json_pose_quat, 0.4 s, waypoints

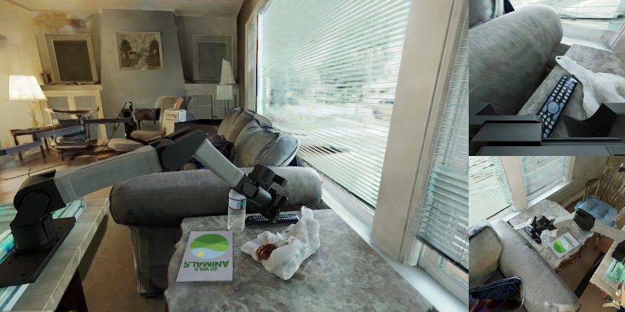R 608 241 34, 65 45 -62, 46 -88 -16, 74. Camera 281 -484 504, 25 93 -28, 97 -26 0
{"arm": {"position": [0.608, 0.241, 0.034], "rotation": [0.171, -0.881, -0.181, -0.403], "gripper": 0.074}}

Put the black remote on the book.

{"arm": {"position": [0.615, 0.238, 0.025], "rotation": [0.160, -0.882, -0.172, -0.409]}}
